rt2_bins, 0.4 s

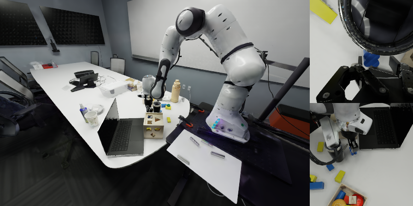R 502 112 60, -1 -1 -100, -90 44 1, 60. Camera 5 608 628, 55 -64 -54, -75 -66 2

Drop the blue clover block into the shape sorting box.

0 128 128 129 128 128 128 80
